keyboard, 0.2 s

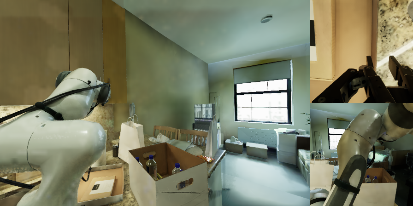R -555 475 820, 5 100 1, -97 5 -25, 32. Camera 574, 0 0 100, 100 2 0

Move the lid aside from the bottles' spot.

> d2 f30
